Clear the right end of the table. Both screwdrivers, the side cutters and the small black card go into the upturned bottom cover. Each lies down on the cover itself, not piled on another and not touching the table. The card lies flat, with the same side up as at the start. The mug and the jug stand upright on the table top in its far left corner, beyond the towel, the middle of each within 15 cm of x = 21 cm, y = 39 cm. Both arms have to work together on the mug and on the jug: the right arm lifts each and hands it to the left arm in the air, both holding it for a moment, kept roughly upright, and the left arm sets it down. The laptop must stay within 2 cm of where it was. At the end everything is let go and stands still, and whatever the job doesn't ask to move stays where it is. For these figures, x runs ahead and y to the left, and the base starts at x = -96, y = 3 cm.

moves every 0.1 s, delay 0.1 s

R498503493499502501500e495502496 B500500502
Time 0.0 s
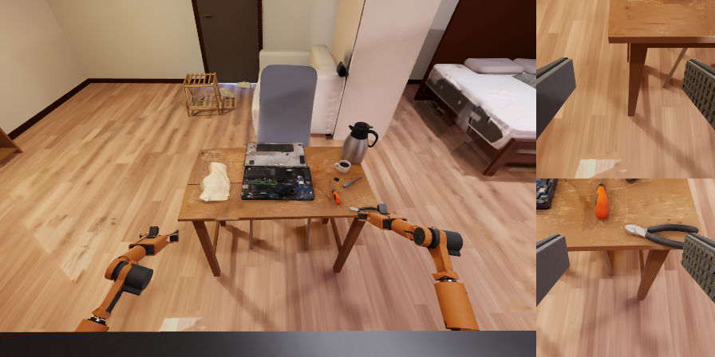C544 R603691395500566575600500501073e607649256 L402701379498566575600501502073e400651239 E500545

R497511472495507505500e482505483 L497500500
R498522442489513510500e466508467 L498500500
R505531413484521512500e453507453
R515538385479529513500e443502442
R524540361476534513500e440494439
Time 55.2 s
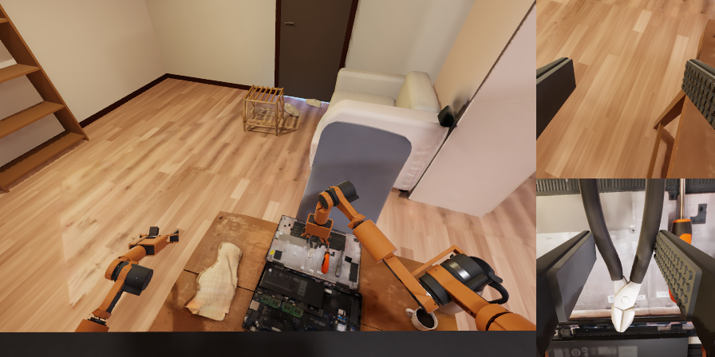C545 R546713370506599516593500463041e587632294 L400702377498566575600501502073e397652237 E500545

hold
R500511501
R499521501
R499526500
R499528500
R500528500
R499525500
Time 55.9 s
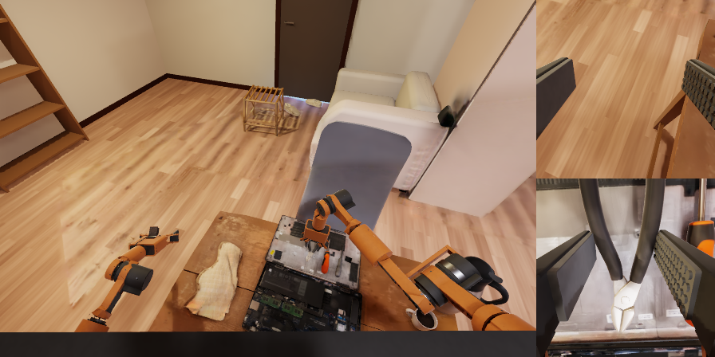C545 R546724371506599516593501463041e584632294 L400702377498566575600501502073e397652237 E500545

R499514500501500499515
R499504500501499499515
R500500500500499500514
R500500500500500500507
hold
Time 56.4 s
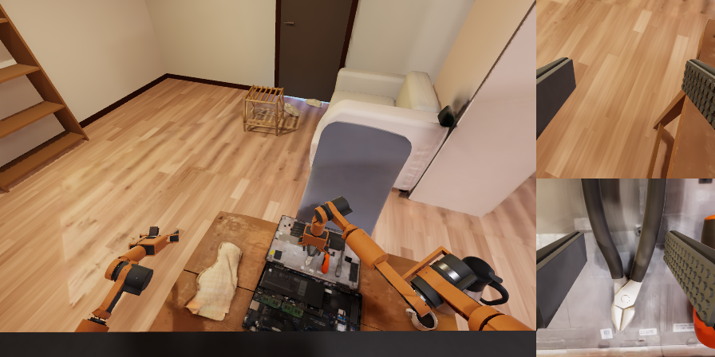C545 R546730370506598516593500464054e583633293 L400702377498566575600501502073e397652237 E500545

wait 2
R502486500
R503472500500499500500
R518466503499493500481
R535466504498487500481
R544468506498486499487
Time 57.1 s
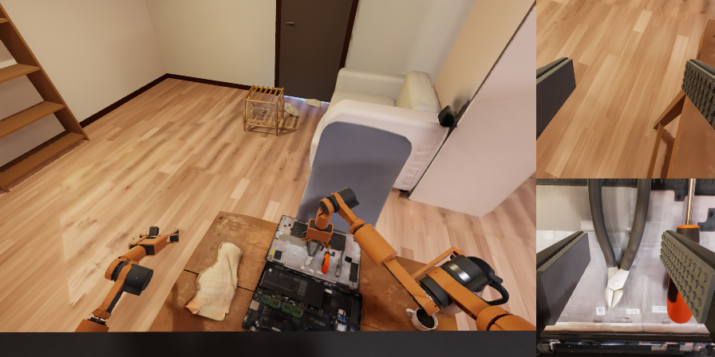C545 R550718370505599516596500472041e589632294 L400702377498566575600501502073e397652237 E500545

R544469506498485499500
R544469506498485499500
R544470505498485499500
R538474505498487500500
R531479504499490500500
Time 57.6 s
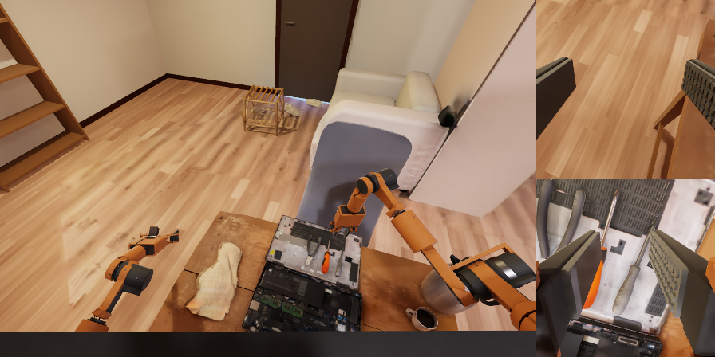C545 R575701373502599512600497503034e609629296 L400702377498566575600501502073e397652237 E500545

R516489502500495500500
R505497501
hold
hold
R504502498500498499500e504501498
R516506491500493499500e517503490
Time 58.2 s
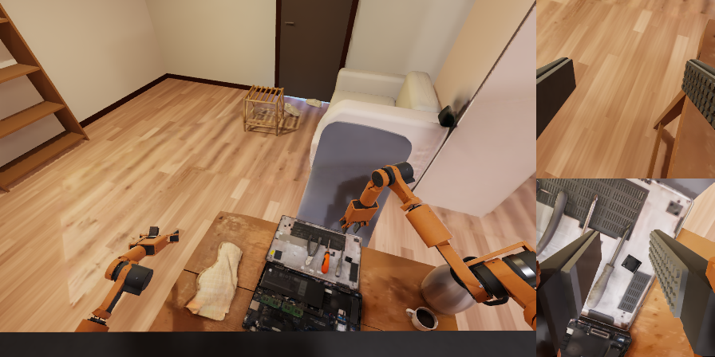C545 R579698374502599513600497509034e616627296 L400702377498566575600501502073e397652237 E500545

R532511481501487498500e535505479
R546516468500481497500e551505466
R553519453499476497500e560502457
R556519439498473496500e565497448
R553519426496471496500e564490443
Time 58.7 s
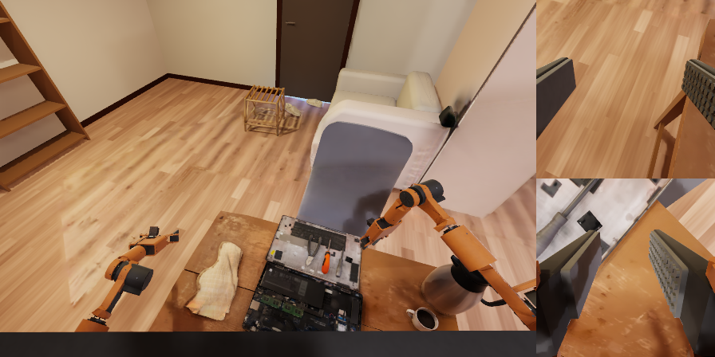C545 R598704359501599514590493542034e636628282 L400702377498566575600501501073e397652237 E500545

R546516418494471497500e559484442
R540512416492473498500e551479445
R531507422492477499500e541477453
R522504437493483500500e531479463
R513502462496491500500e517487478
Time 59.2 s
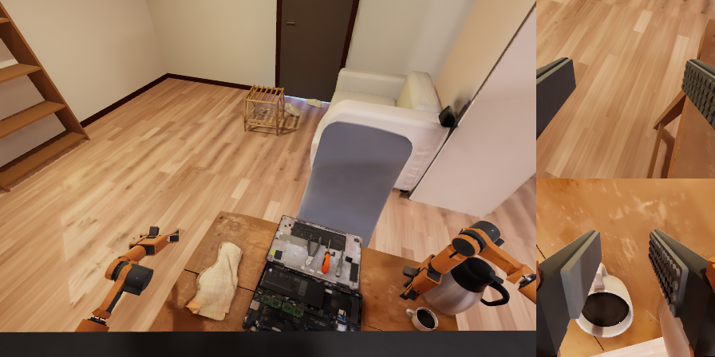C545 R619710315500600501556499583034e663620255 L401702377498566575600501501073e397652237 E500545

R506500485499497500500e507495490
R501500497
hold
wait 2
R499509499
R498517497500499500500
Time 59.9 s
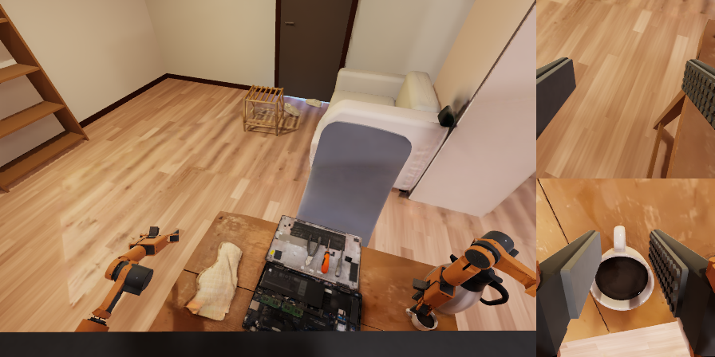C545 R621711312500600501554500584034e667617251 L401702377498566575600501501073e397652237 E500545

R498523496
R498525498
R499523498
R499521499
R500512499500500500466
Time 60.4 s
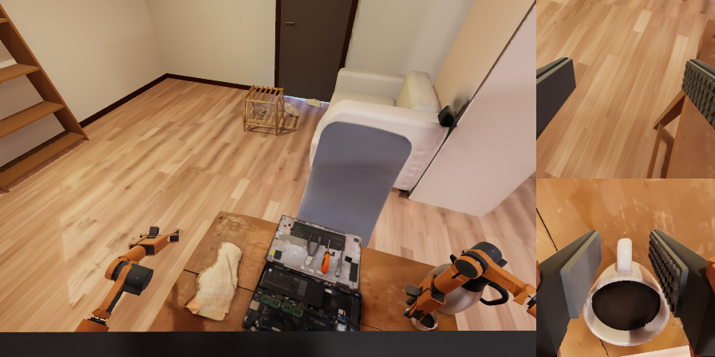C545 R620722311499600501553500585034e664620250 L401702377498566575600501501073e397652237 E500545

R500503500500500500466
R500500500500500500477
R500501500500500500491
R500501500500500500491
R500500500500500500491
R499486500
R498473501
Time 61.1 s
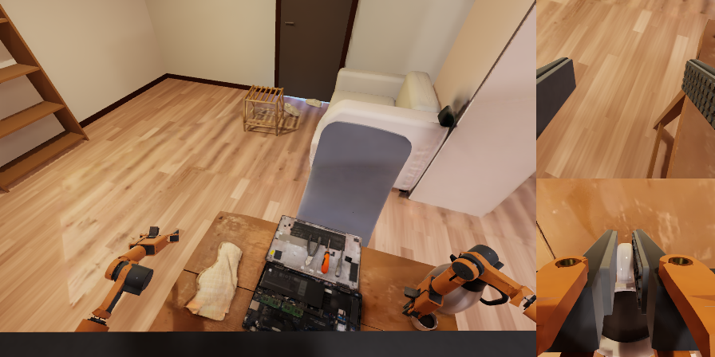C545 R619723310499600500553500585010e663621251 L401702377498566575600501501073e397652237 E500545

R487467509500507500491
R474464516500513500491
R465466520500515500491
R463469522500516500491
R467474519500513501491
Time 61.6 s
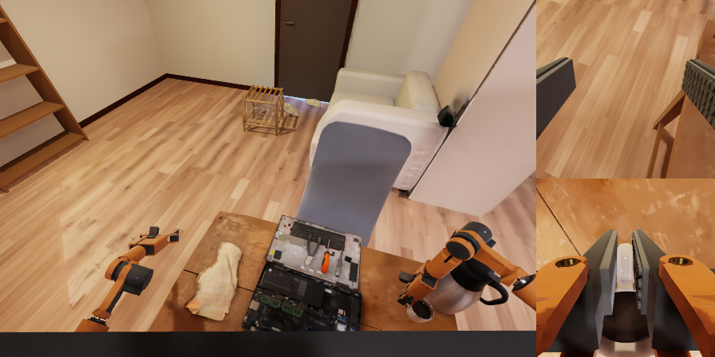C545 R609707316500600499569501572010e660622258 L401702377498566575600501501073e397652237 E500545

R473479516501510501491
R486489508500505500491
R496497503
R500500500
hold
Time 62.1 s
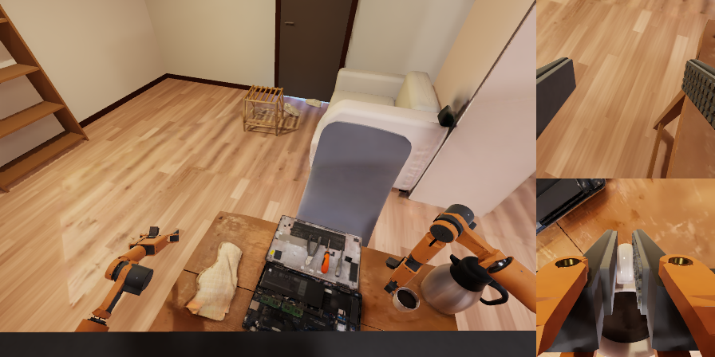C545 R599699321499600499577501564010e653625267 L401702377498566575600501501073e397652237 E500545

hold
R497501506501503500491e496503502
R488500523503509500491e484509510
R475499542506516501491e468515521
R462498556507523502491e452520528
R453497560506529502491e437521533
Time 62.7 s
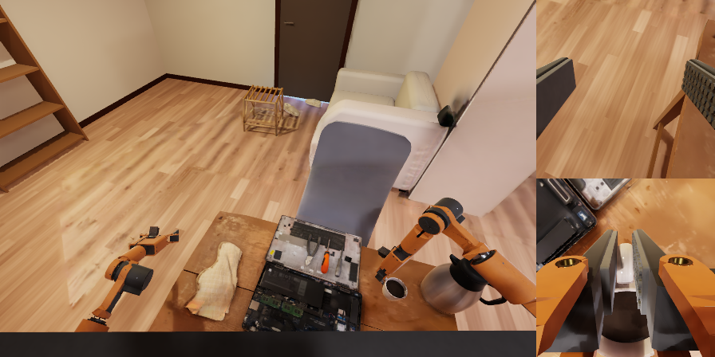C545 R593699333499600505588498548010e643629273 L401702377498566575600501501073e397652237 E500545

R443497556505533504491e426519533
R435498545502534505491e419515529
R433500529498532504491e417508524
R429500515496530503491e416502519
R433501502494526502491e423498512
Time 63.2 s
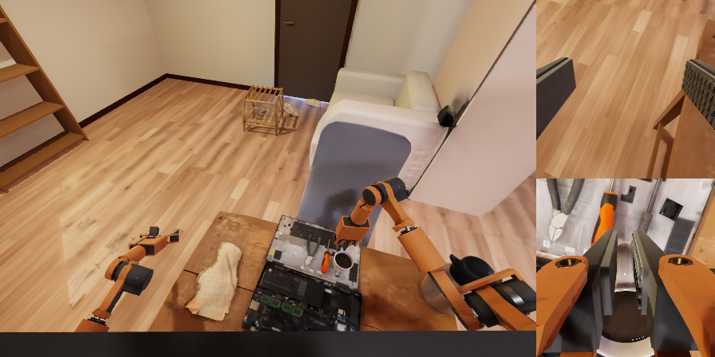C545 R563699357499600509599502487010e605636287 L400702377498566575600501501073e397652237 E500545

R441501493493521501491e434494506
R453500490494515500491e451494503
R471500492497508500491e471496500
R489500497e490499499
R498500500
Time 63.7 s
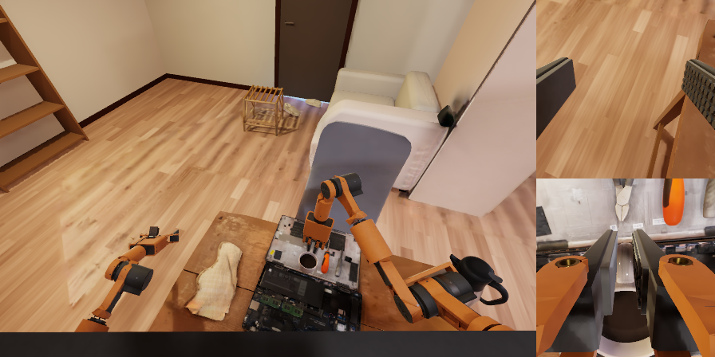C545 R540699354500600500591500459010e578634290 L400702377498566575600501501073e397652237 E500545

hold
hold
hold
L511501501500503500500e500500501
L542502504500511499500e501500505
L582502504501520497500e502501509
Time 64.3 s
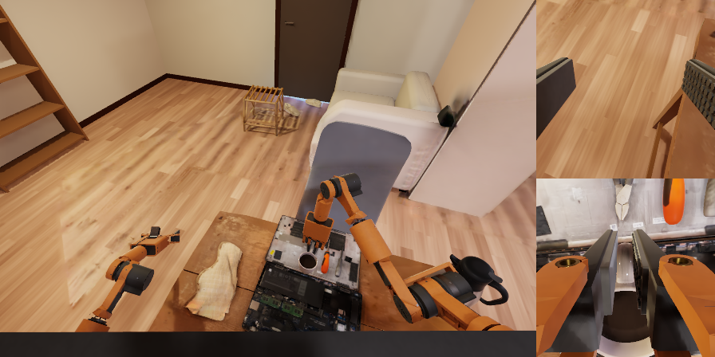C545 R540700354500600499591500459010e578634290 L405702377501566575600501497073e398652238 E500545

L614500498502528496500e503501511
L638497485504534495500e504501514
L645492470505536494500e504500514
L646488454506538494500e506500516
L635484442507536494500e506500516
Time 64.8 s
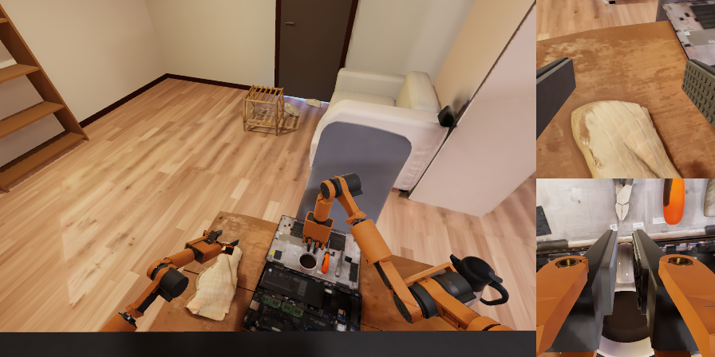C545 R540700354500600499591500459010e578634290 L472700368549559564581497442073e399652244 E500545

L616483435506531494500e506500514
L593484437506526494500e506500512
L566487449505520495500e505500509
L537493468502511497500e503500506
L513497488500504499500e501500502
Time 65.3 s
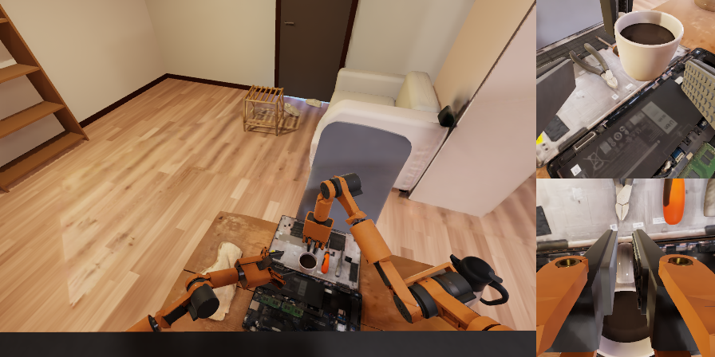C545 R540700354500600499591500459010e578634290 L521693339579548538544499410073e402652250 E500545

L502499498
hold
hold
hold
L504505502
L508509503
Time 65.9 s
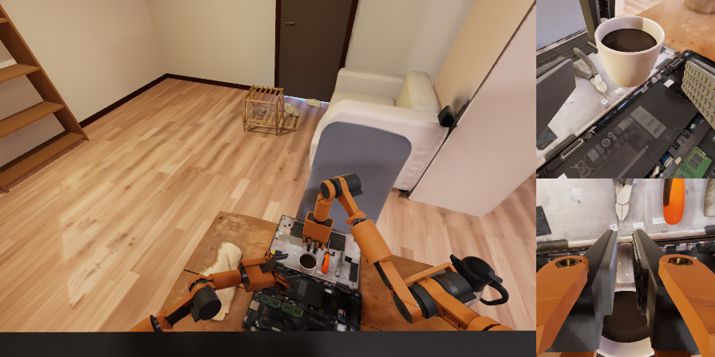C545 R540700354500600499591500459010e578634290 L524693337580547536542499409073e403652251 E500545

L510509504501499500500
L508507503
L508506503
L509505504
L509504504
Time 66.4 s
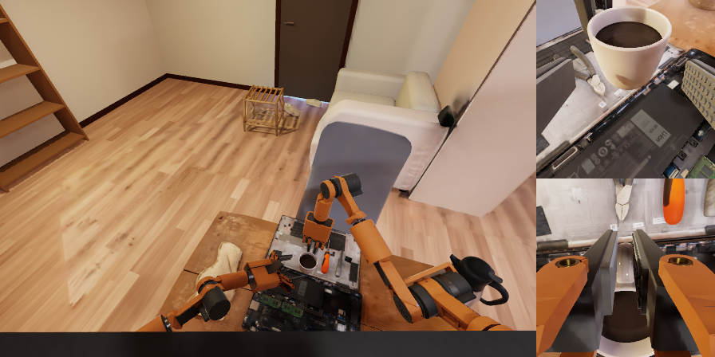C545 R540700354500600499591500459010e578634290 L528697339580547537543499410073e407652252 E500545

L508505504
L505503503
L505503502
L506503503
L506503503
